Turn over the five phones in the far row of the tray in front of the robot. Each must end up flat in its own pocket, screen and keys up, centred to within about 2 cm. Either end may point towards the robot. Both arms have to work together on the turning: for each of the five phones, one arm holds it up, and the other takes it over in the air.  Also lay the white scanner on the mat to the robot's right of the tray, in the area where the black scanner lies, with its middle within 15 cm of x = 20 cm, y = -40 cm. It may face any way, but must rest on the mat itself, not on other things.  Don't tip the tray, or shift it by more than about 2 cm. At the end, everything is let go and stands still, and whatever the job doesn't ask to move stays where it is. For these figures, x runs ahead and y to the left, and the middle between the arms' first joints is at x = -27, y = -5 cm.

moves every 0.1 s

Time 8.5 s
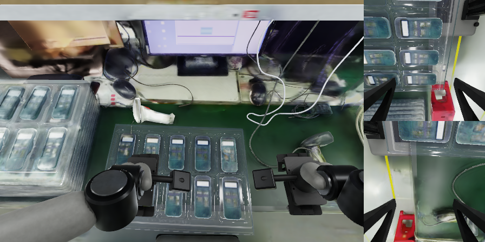C561 R564640274499600499500501600089e618552220 L475639273501600497496497400089e418551223

L500501505502501501470
R499502497 L501500511504503502470
R499502497 L500502521505504502482
R499502498 L499503530506504502500
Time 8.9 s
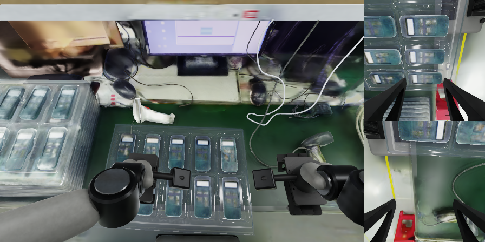C561 R564640274499600499500501600089e618552220 L474640277499600502493502400057e419552225

R500501498 L499504537506504502500e509500517
R500501498 L501502541505504501500e511501520
L502500532504503501500
L504501531504502501500
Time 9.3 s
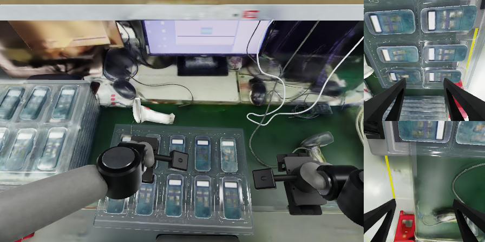C561 R564640274499600499500501600089e618552220 L473642290496600507489507401058e422553231

L502503536504503501500
L501502541505503501500
L501505538504503500500
L503507537503503500500
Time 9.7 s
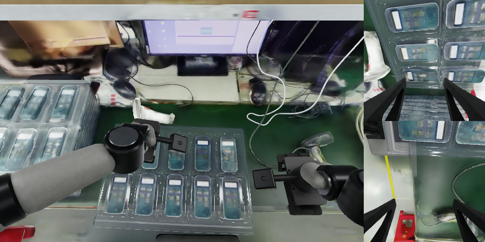C561 R564640274499600499500501600089e618552220 L472644305494599513485512402058e425557236

L501506539503503501500
L504503525
L504504525502502500500
L502506531503502501500
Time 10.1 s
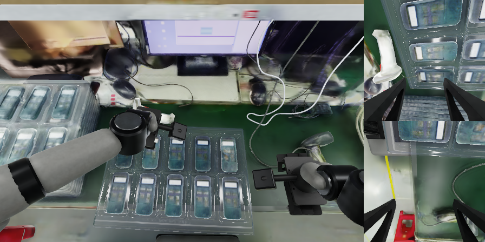C561 R564640274499600499500501600089e618552220 L472646316493599516482514403058e429561242

L500507540504502501500
L502508538504503500500
L503509537504503500500
L504509531503503501500
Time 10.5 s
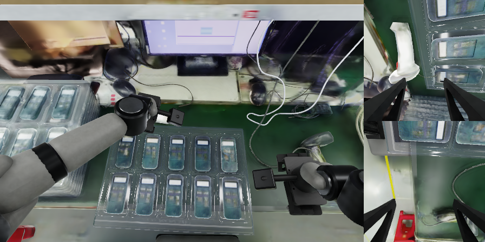C561 R564640274499600499500501600089e618552220 L470650330491597521479518404058e434566247

L505508526503503501500
L505507523503503500500
L503506520503502500500
L502505516503501500500
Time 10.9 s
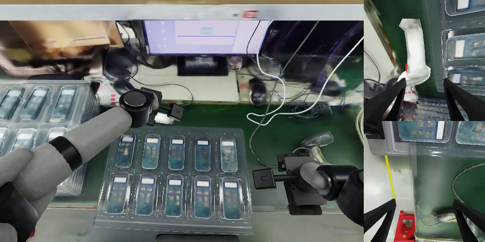C561 R564640274499600499500501600089e618552220 L469653338490597523476520405058e438570251

L505502512503501499500
L505503510503501499500
L503503509503502500500
L502504508
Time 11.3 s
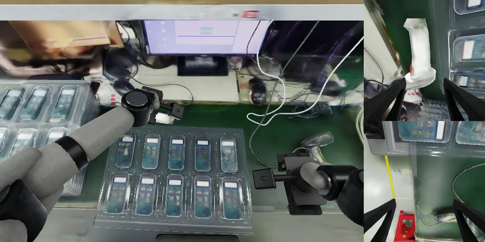C561 R564640274499600499500501600089e618552220 L470655340490596525475522406058e440572252

L503503508
L503502508502501500500
L504501508503501500500
L503502507503501500500
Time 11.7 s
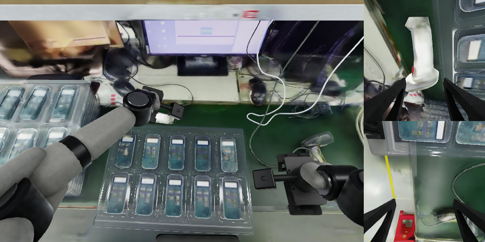C561 R564640274499600499500501600089e618552220 L470656342489596527473523406058e441573252

L503502506
L503500505
L504498504
L503497504
